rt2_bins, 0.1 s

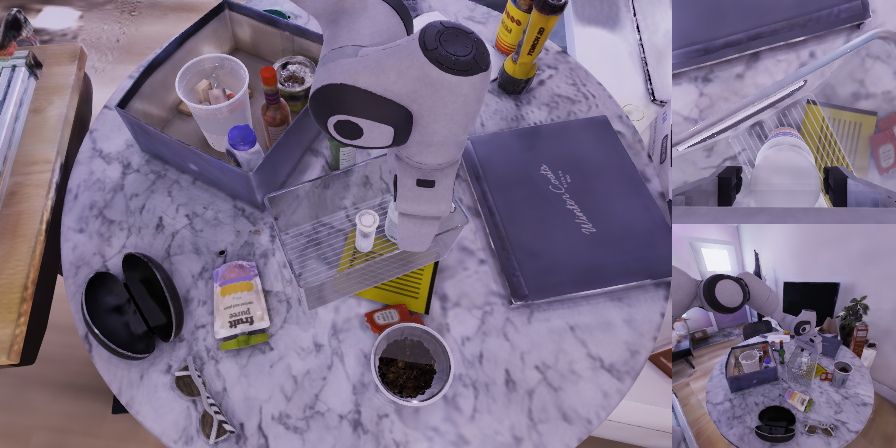R 724 -113 99, -1 0 -100, -17 -98 0, 60. Camera 593 -433 670, 3 45 -89, 100 -7 0

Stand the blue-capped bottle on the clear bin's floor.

0 128 128 138 128 128 128 52
